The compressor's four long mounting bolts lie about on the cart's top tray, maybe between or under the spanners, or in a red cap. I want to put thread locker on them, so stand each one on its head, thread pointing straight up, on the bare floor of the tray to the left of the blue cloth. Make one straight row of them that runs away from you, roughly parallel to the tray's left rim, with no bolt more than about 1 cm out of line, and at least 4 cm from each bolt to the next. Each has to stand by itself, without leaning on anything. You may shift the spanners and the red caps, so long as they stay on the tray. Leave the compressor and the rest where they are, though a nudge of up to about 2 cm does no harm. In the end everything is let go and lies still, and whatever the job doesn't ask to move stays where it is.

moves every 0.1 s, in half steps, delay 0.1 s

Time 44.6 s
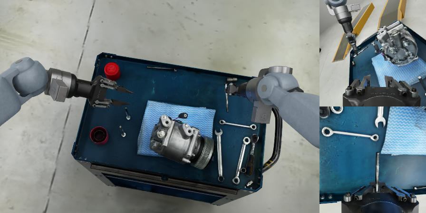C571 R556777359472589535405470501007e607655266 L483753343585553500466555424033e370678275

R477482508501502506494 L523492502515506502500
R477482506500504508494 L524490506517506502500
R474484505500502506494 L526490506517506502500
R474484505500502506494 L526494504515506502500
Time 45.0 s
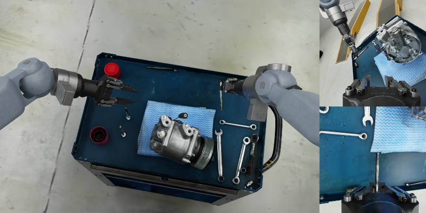C571 R552774360469588535406466503007e605653267 L487752344584554503462563432033e371678276

R472482505500502508494 L526494504517506504500
R474484505500502506494 L526494504517506504500
R472484505500502506494 L528492503515506502500
R470484504500502508494 L526494506517506502500
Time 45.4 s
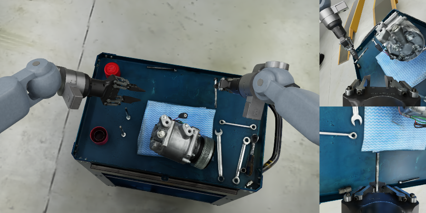C571 R546771360465587535408461505007e605653268 L492752345582556506457569442033e372678277

R474486503500502506494 L524496506517506502500
R474486505500502506494e491492504 L526498504515506502500
R470484506500502508494 L526498504515506502500e506512509
R475484506501502506494 L525500502515506502500e506512507
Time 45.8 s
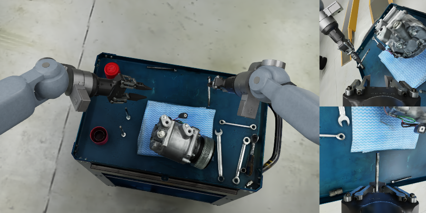C571 R541769361461585535410456507007e604653268 L496751347581557510453575453033e373678279

R477484506501502506494 L525502502515506502500
R472484503500502508494 L527502501517506502500
R472484505500502508494 L525500502515506502500
R472486505500502506494 L523502500515506502500
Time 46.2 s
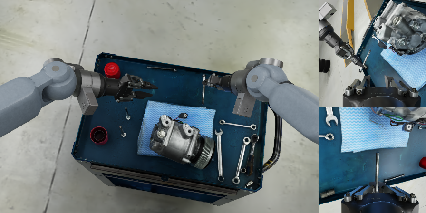C571 R536767361458583536413452508007e603653269 L501752348581558513450579464033e375679281

R470486506500502506494 L526500504517506504500
R472486505500502506494 L525502502515506502500
R476488504500502506494 L525500502515506502500
R478488504501502506494 L519504503513504503500
